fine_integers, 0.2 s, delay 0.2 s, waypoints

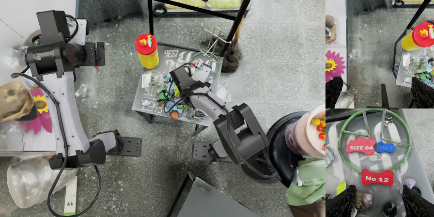R 291 -116 41, 53 -27 -81, -43 -90 2, 65. L 273 261 318, 46 2 -89, 3 -100 -1, 94. Camera -30 -17 982, 20 4 -98, 6 -100 -3
29091,-11633,4123,27816,-6143,9054,6471,27330,26067,31812,-30365,-464,-7473,9400

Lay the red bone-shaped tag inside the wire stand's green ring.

30334,-12098,2631,27789,-6252,9220,6540,27327,26054,31827,-30367,-462,-7481,9400
